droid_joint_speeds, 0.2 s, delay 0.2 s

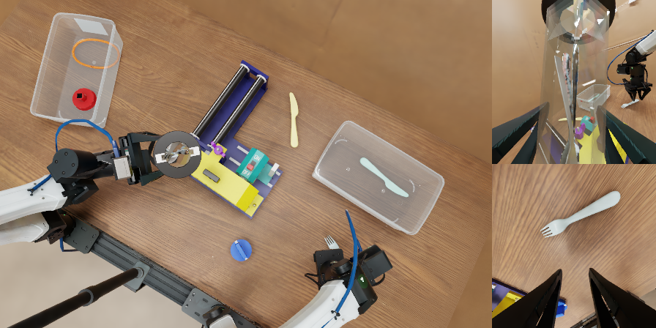R joints -32 98 70 -60 -1 21, 257 -419 84, -1 1 -100, -81 -58 0, 39. L joints -25 72 25 62 28 12, 307 21 293, 59 -79 18, -74 -61 -27, 65. Camera 271 -180 959, 14 8 -99, 49 -87 0

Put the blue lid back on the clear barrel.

[0.16, -0.21, -0.19, -0.04, -0.01, -0.57, 0.57, 0.00, 0.00, 0.00, 0.00, 0.00, 0.00, 0.74]
